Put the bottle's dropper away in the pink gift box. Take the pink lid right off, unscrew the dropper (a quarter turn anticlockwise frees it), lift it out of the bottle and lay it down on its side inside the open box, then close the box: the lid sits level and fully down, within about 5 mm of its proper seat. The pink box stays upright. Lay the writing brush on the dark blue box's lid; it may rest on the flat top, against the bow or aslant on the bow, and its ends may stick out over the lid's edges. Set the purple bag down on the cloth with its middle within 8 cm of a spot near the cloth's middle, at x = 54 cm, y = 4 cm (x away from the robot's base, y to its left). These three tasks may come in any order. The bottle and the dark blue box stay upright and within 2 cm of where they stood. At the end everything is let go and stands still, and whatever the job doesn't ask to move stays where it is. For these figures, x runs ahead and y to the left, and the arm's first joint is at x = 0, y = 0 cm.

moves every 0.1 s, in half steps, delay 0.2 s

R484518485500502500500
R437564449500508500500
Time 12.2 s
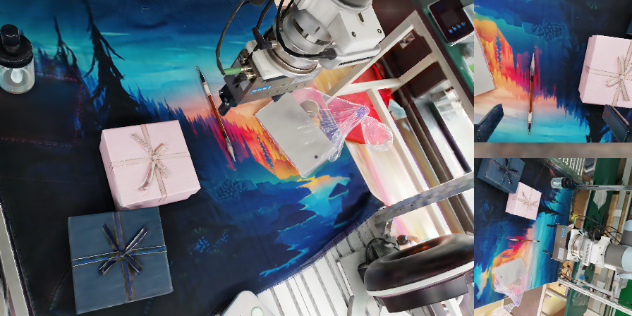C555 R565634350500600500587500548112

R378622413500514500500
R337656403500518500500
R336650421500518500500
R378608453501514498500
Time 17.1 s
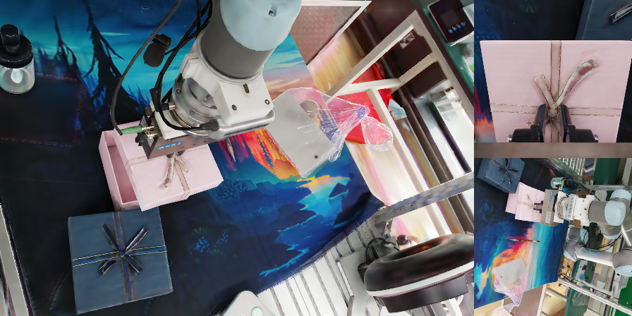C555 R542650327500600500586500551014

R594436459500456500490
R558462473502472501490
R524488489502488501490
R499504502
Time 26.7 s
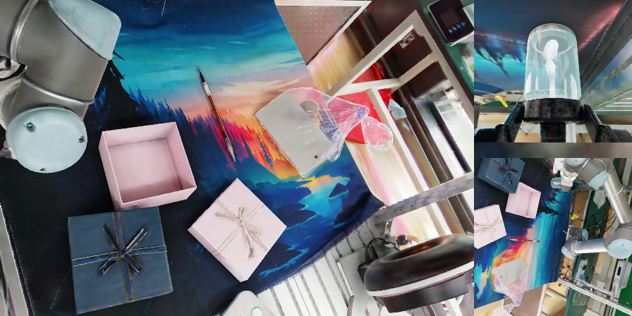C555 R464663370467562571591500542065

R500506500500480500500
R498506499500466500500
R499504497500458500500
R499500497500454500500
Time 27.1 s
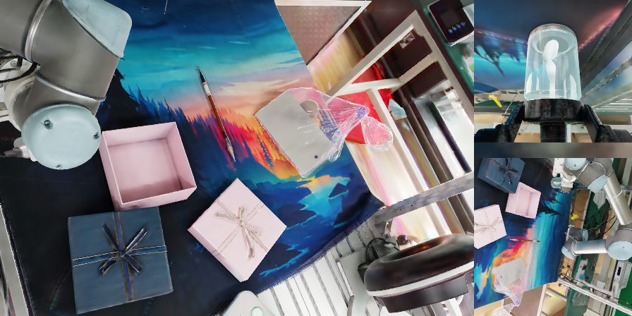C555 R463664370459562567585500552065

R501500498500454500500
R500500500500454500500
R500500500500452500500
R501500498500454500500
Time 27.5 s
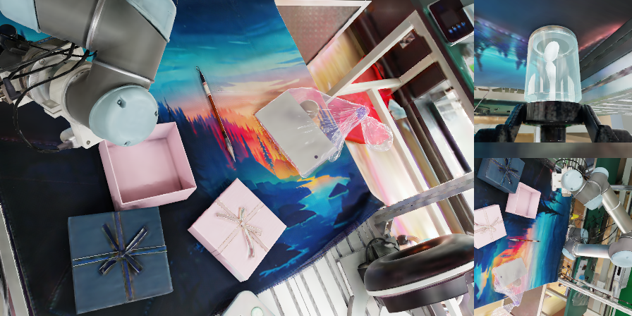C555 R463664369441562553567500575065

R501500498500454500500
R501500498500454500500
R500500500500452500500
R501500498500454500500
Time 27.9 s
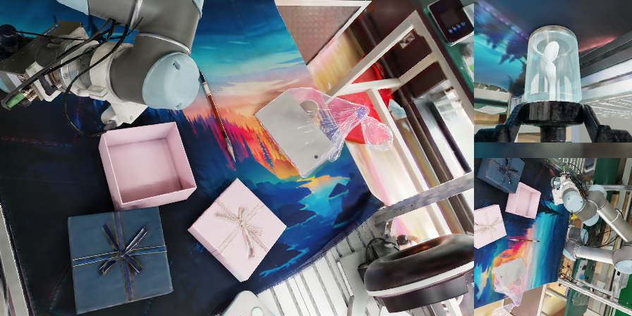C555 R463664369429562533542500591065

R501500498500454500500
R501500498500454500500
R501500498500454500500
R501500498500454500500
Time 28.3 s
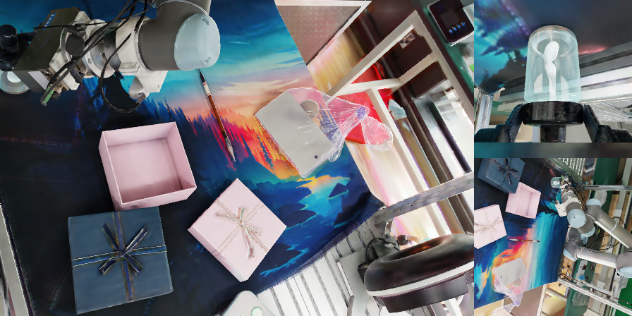C555 R463664369422562510513500599065

R501500498500454500500
R501500498500452500500
R500500500502454501500
R500500500502454501500
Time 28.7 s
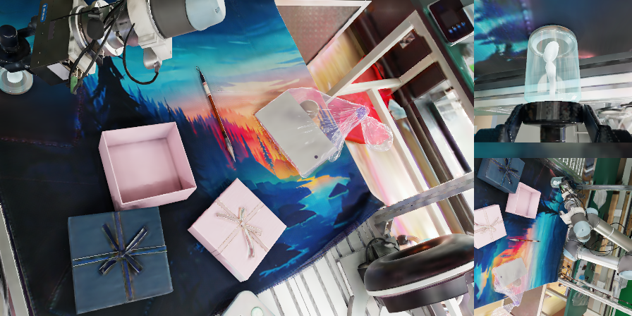C555 R463664368423562487483500599065

R501500498500454500500
R501500498500454500500
R501502498500454500500
R500502500500460500500
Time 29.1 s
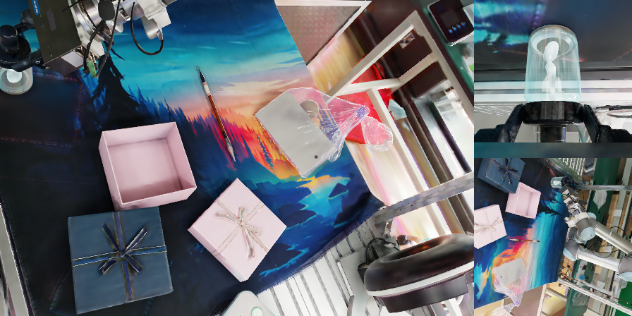C555 R463664368430562464455500589065

R500500500500468500500
R500492500500482500500
R500484500500494500500
R500478500
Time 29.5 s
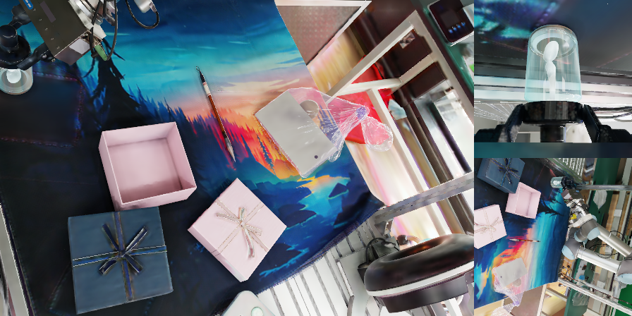C555 R463663368439562450437500578065

R500478500
R503486499
R503494499
hold
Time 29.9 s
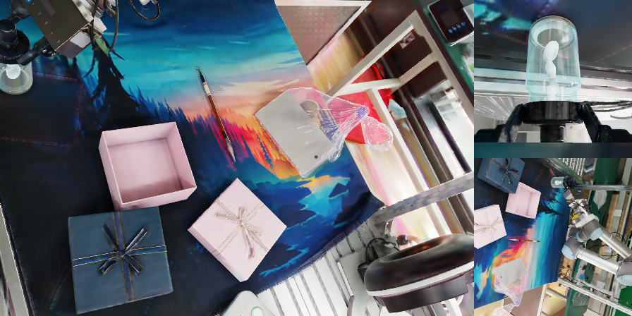C555 R463660368439562450437500578065

hold
hold
R500490500500500500490
R500480500
R500450500
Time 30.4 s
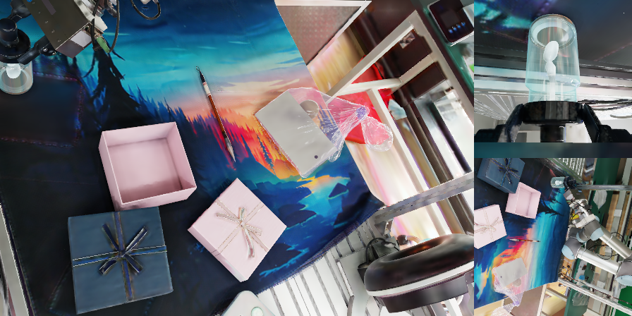C555 R463660368439562450437500578064

R500430500
R500414500
R500414500
R498414499
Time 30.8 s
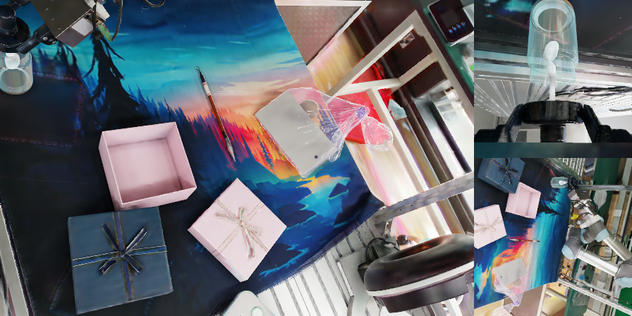C555 R463648368439562451437500578064

R500414500
R508432496511488502490
R517448492522474503490
R513476492519478503490
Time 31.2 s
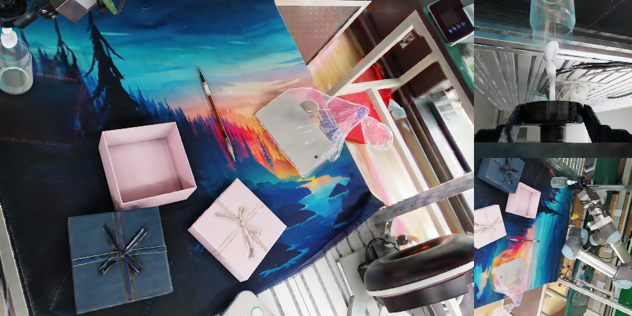C555 R464633368439562450436499577064

R505490496507490500490
hold
hold
hold
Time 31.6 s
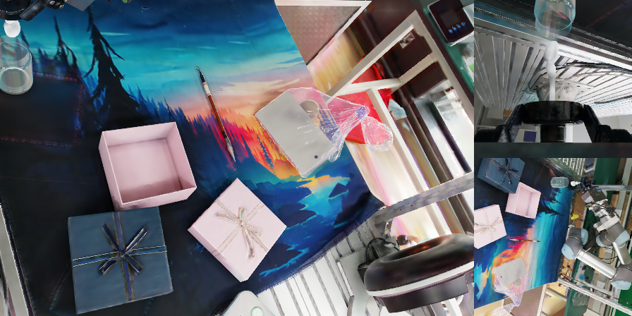C555 R465630366444566450429493570064

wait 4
R502500497503498502490
R512502482512492503490
R525506462524480504490
R539510440537468505490
R554514425548456507490
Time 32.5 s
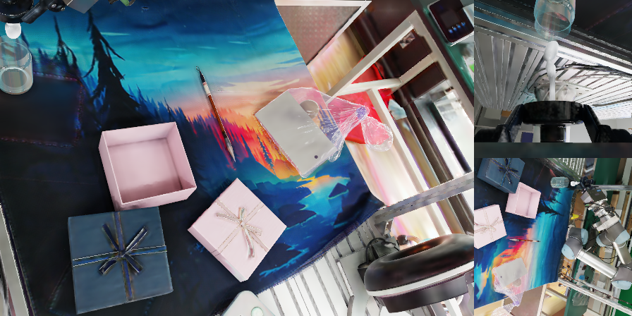C555 R467630364445568452426487566064

R571520413556448510490
R586528408561440509490
R599538407566432509490
R610544412568426509490
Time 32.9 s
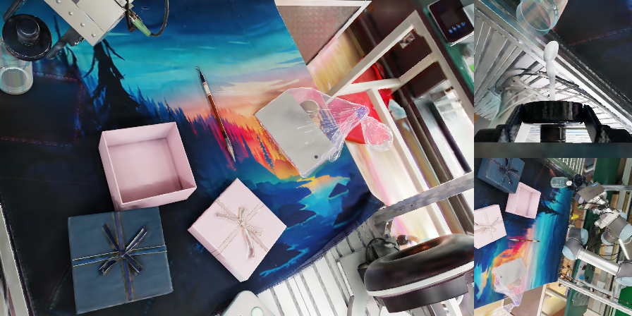C555 R479634349455580461412465531064

R622550420569424507490
R631554431569422507490
R634558442568422506490
R633560458566424505490
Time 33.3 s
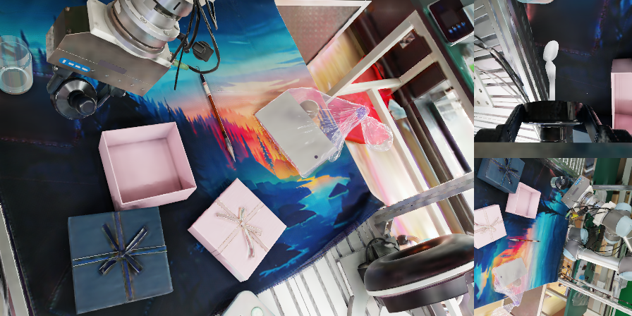C555 R500642334465592481413460471064

R627558471561430502490
R618554484555436500490
R603548493549444499490
R587540499542454499490
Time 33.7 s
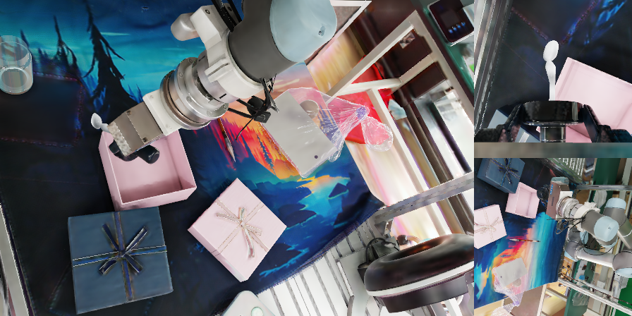C555 R523653328467594502439481423064

R564532501532466499490
R541520503519480500490
R518510502507492500490
R506502502
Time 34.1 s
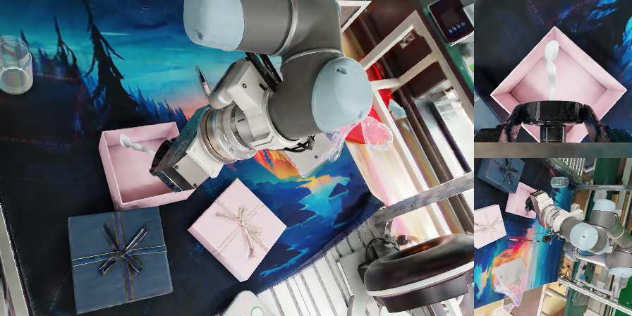C555 R536659328465593515459499409064

hold
hold
hold
R500510500
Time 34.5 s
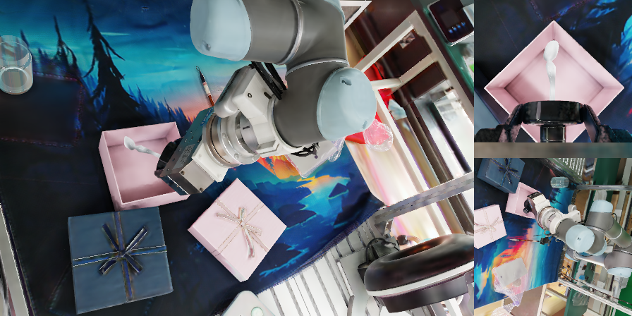C555 R537660328465593515460500408064

R500522500
R500530500
R500532500
R500534500
R500534500
R500534500
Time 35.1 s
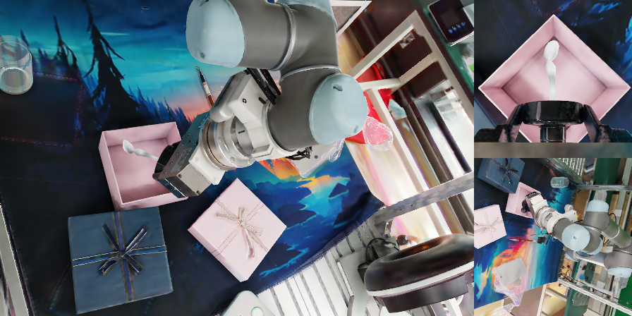C555 R537665328466593515460500408064

R500536500
R500534500
R500534500
R500534500
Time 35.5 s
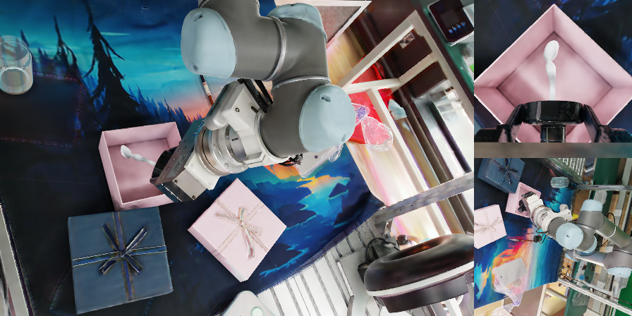C555 R537670328466593515460500408064

R500528500
R500522500
R500520500
R500520500
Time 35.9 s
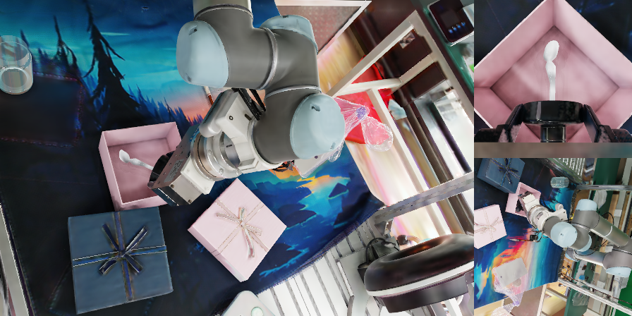C555 R537675328466593515460500408064

R500518500
R500512500
R499510502
R499506502500500500514
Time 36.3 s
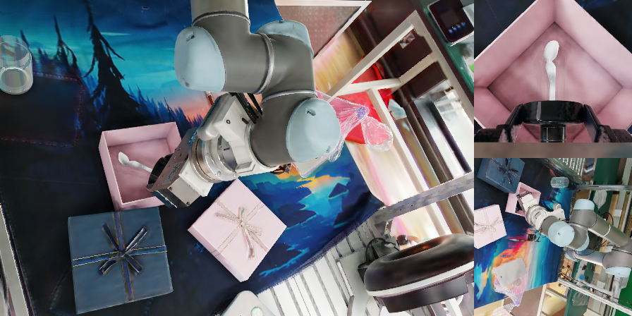C555 R537677328466593515460500408064

R499506502500500500513
R500504500500500500508
hold
hold
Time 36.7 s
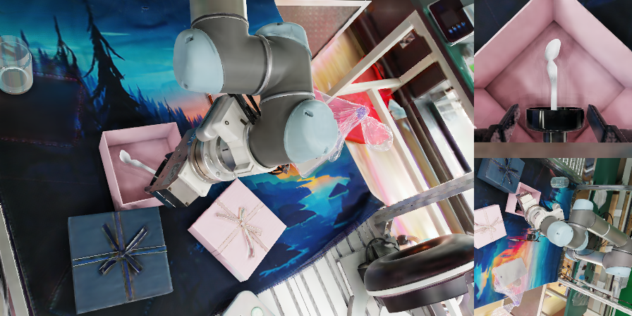C555 R537678328466593515460500408075

hold
R500490500
R500480500
R500458500
R501440498
R500428500500500500469
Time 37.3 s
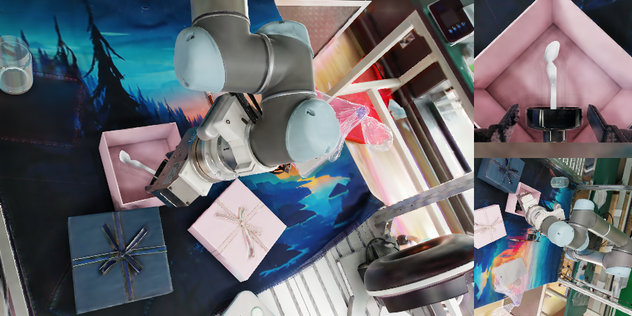C555 R537675328465593515460500408075

R500428500500500500469
R523438491493510488482
R544450481487518477500
R537472484487516480500
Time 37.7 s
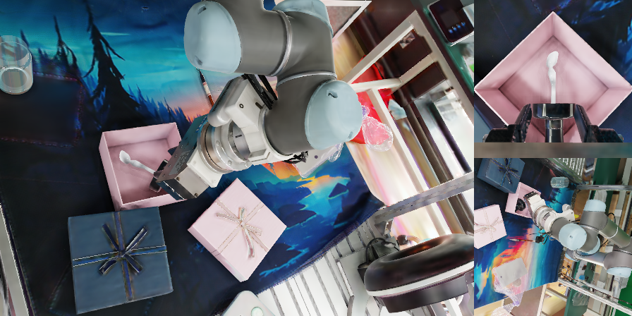C555 R538663327467593515459500409045

R514486493494506491500
hold
hold
hold
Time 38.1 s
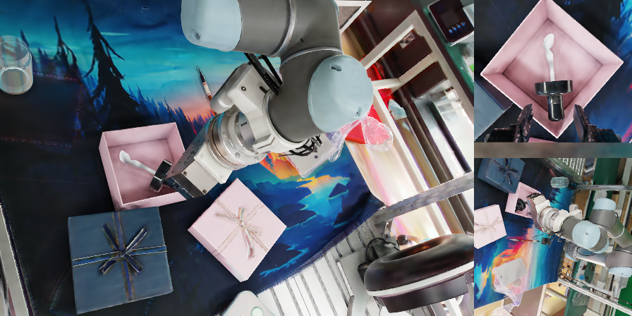C555 R542660325476596512453499412045

hold
R547514476493506493500
R656550423482522476500
R758582384474534459500
R692564418483524467500
R633542453491514477500
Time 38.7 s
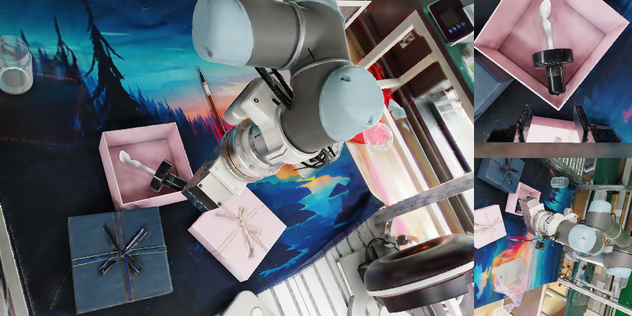C555 R565666314490599504443497418045

R551516484497506491500
R541512489497504493500
R502504501
hold
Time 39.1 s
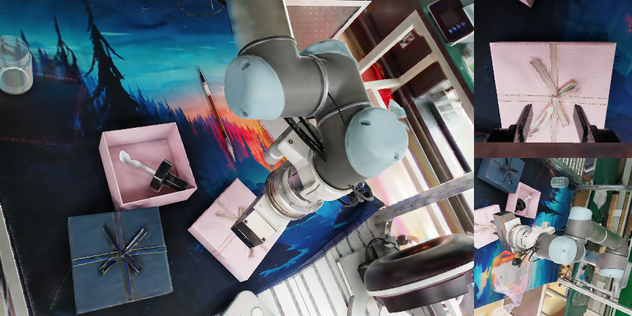C555 R582672308500600500437500422045

hold
R500510500
R500522500
R500528500
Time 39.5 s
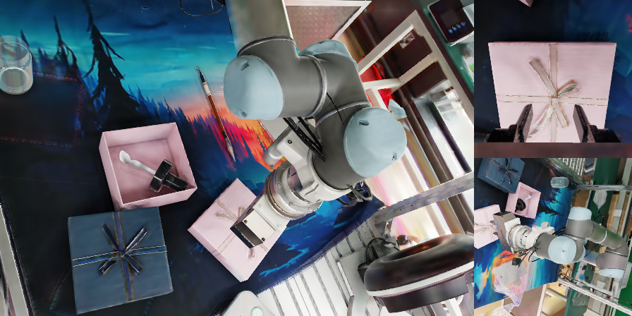C555 R582672308500600500438500422045

R502526501
R502524501
R502522501
R500518500
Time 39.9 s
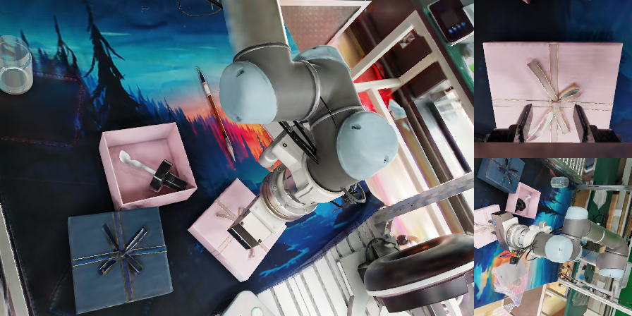C555 R582676308500600500438500422045

R501514503
R501508503502500501460
R502506501502500501460
R500504500502500501471
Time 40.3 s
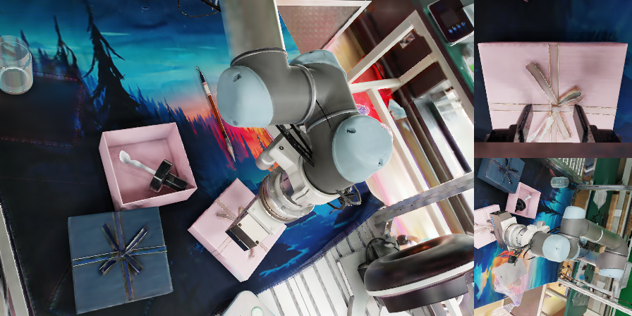C555 R582678308500600500438500422030

R502506501500500500487
R502504501500500500487
R502504501500500500487
R502494501
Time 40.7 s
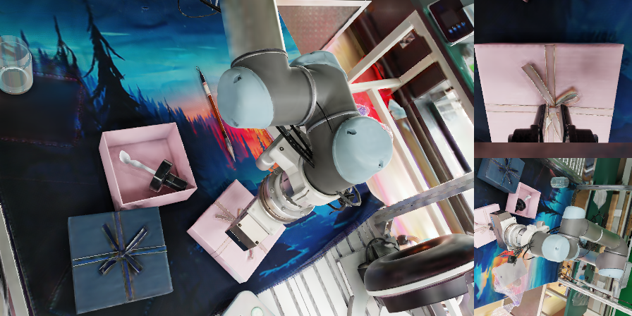C555 R582678308500600500438500422014

R502484501
R502484501
R502488501
R502456501
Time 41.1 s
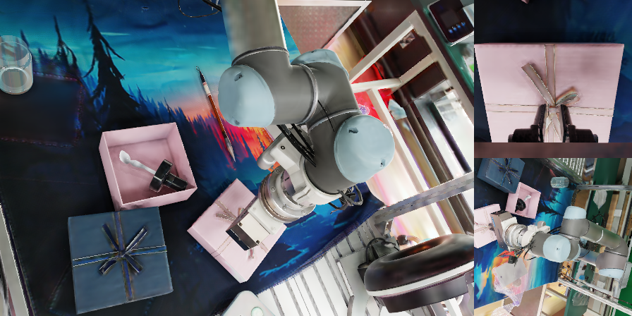C555 R582676308500600500438500422014

R501420498
R501394498
R500394500
R502432501
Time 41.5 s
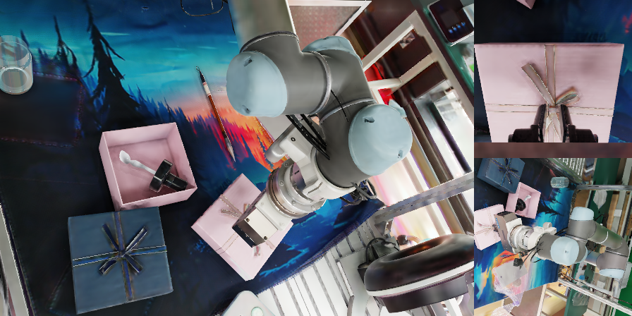C555 R582665308500600500437500422014

R502470501
hold
hold
hold
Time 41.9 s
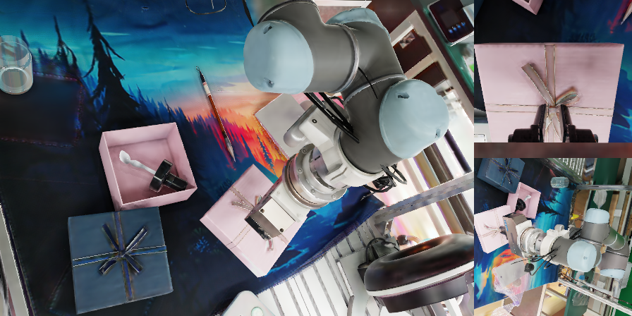C555 R582657308500600500438500422014

hold
R477494506500506500490
R418486523501524506490
R346478549502546508490
R295474579501562513490
R289478599501566513490
R322486601501558510490
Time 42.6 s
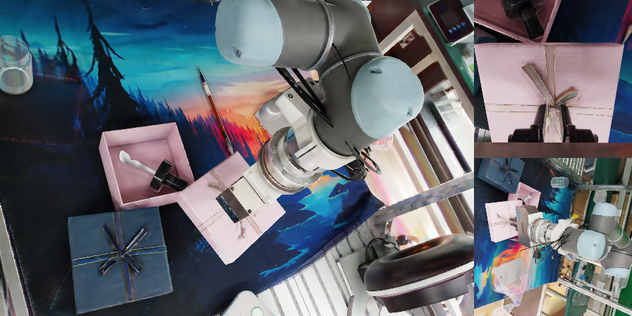C555 R559654316496600502421498439014

R381496575500540507490
R445500536501518503490
R486500507
hold
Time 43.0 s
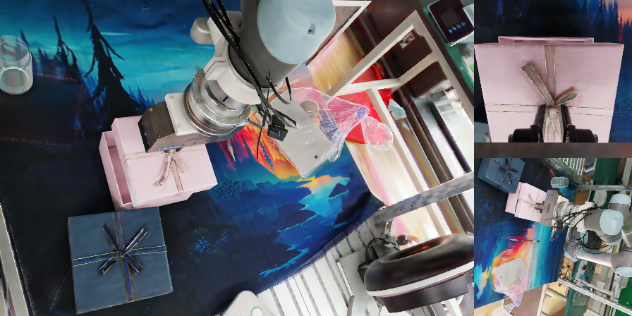C555 R535652330491600504407493463014

hold
hold
R498512499
R498522499
R500526500
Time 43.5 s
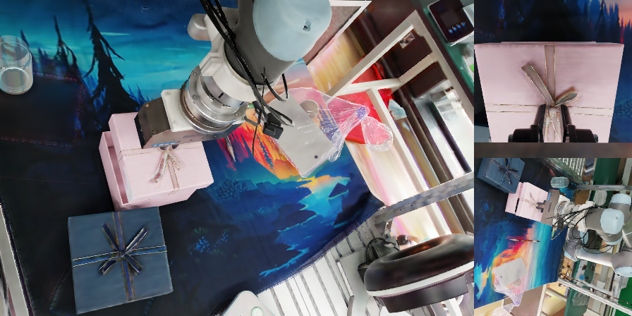C555 R535652330491600504407493463014

R500522500
R500520500
R500522500
R500522500
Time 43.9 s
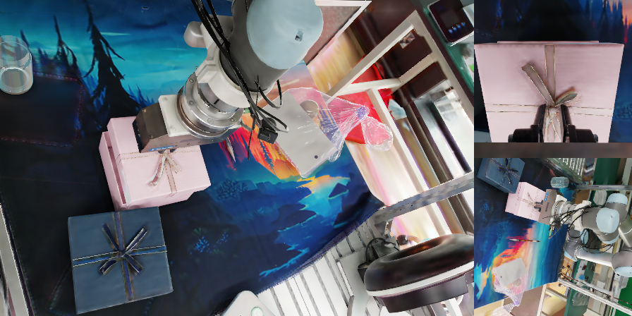C555 R535656330491600504407493463014

R500522500
R496514502
R490506505
R487500506
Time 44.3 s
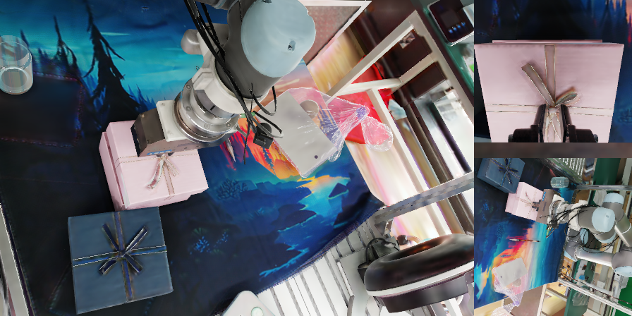C555 R535660330491600504407493463014

R487498506
R487498506
R485498505
R488502504497500498490
